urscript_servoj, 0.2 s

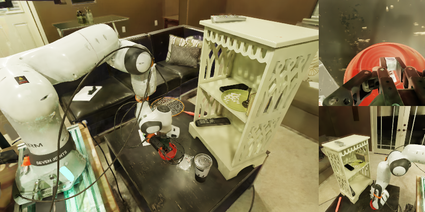R joints 18 78 -1 -102 30 180 -17, 472 108 31, 0 0 -100, -9 100 0, 16. Camera 114 -496 895, 40 71 -58, 86 -51 -4
servoj([0.3129, 1.3571, -0.0197, -1.7784, 0.5232, 3.1436, -0.2980])
rq_move(207)

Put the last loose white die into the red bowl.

servoj([0.3074, 1.3705, -0.0271, -1.7645, 0.5048, 3.1338, -0.2957])
rq_move(254)
